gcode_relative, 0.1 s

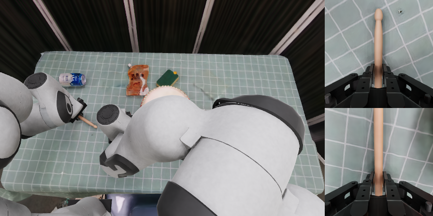R 291 112 21, -5 -1 -100, 16 -99 0, 14. L 420 349 22, 0 0 -100, -85 52 0, 14. Camera 120 -35 856, 37 -2 -93, -1 -100 1

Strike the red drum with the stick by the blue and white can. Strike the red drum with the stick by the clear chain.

T1 G91 G1 X0.0 Y0.0 Z8.6 A0.0 B0.0 C0.0 S0.3
T2 G91 G1 X0.1 Y-0.9 Z7.6 A0.0 B0.0 C0.0 S0.1
